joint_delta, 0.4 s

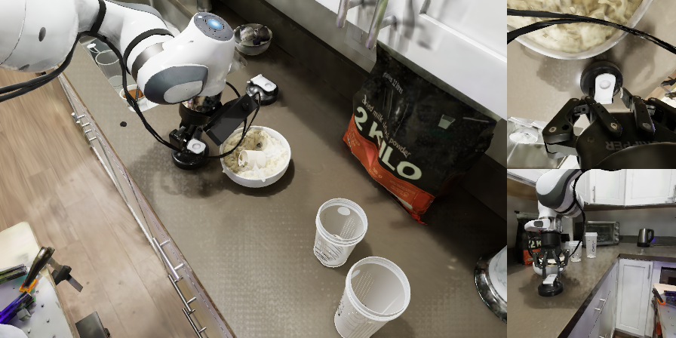R joints 5 15 6 -117 18 127 -112, 547 153 56, -13 24 -96, -93 -37 3, 55. Camera 308 -428 728, 37 50 -78, 81 -59 1

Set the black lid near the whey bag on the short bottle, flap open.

R498502504489512527489445
